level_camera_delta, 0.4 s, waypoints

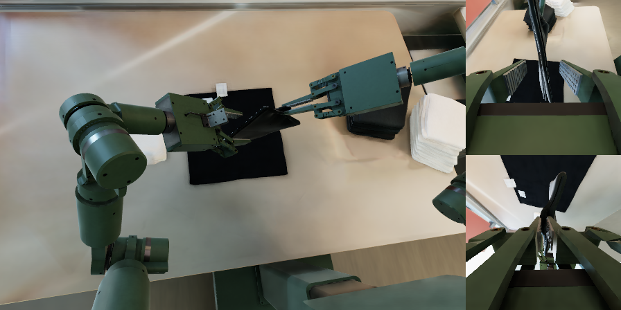R 196 514 287, -71 70 4, 17 22 -96, 9. L 82 543 243, 68 68 28, 29 10 -95, 59. Camera 774, 11 95 31, 99 -12 0

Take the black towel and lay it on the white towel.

R500500500500500500491 L503504499500500500499
